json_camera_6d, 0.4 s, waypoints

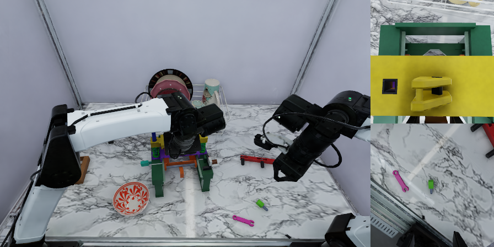R 267 138 559, -14 67 73, 73 -43 53, 39. L -16 80 652, -9 33 94, 99 -10 13, 32. Camera 652, 2 -77 -64
{"right": {"position": [0.267, 0.138, 0.559], "rotation": [-0.668, -0.604, 0.434, 0.731, -0.427, 0.532], "gripper": 0.039}, "left": {"position": [-0.016, 0.080, 0.652], "rotation": [-0.140, -0.937, 0.321, 0.986, -0.103, 0.130], "gripper": 0.032}}

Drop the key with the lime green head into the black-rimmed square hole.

{"right": {"position": [0.242, 0.182, 0.626], "rotation": [-0.687, -0.308, 0.658, 0.717, -0.434, 0.546], "gripper": 0.039}, "left": {"position": [-0.019, 0.052, 0.600], "rotation": [-0.139, -0.921, 0.364, 0.990, -0.121, 0.073], "gripper": 0.033}}
